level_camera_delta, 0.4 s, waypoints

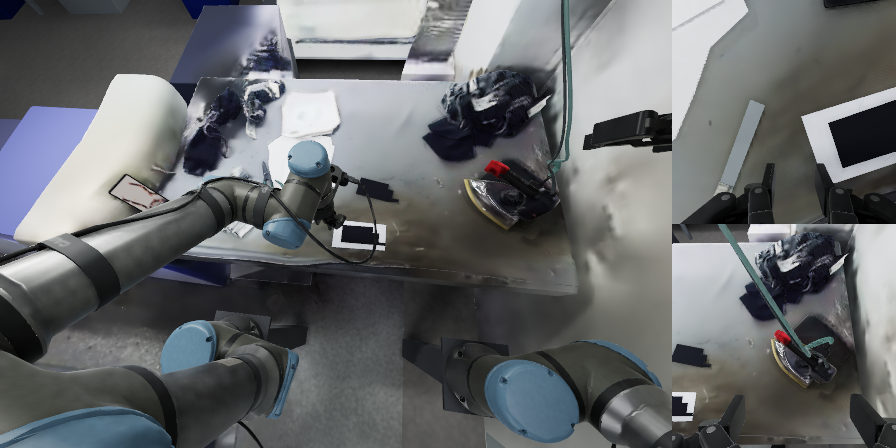R 393 337 246, 5 89 46, 99 0 -11, 88. L -83 694 276, 0 100 -1, 90 0 -43, 37. Camera 752, -7 93 37, 100 7 0

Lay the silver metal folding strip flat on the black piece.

L436518518500545500501
